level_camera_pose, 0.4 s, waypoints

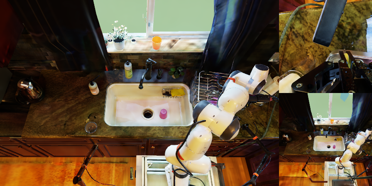R 735 1217 604, 15 97 -20, -98 18 10, 8. Camera 1456, -1 87 50, 100 1 0
R684804401515597480402518510008

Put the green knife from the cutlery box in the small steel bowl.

R678781390514597480402516510000
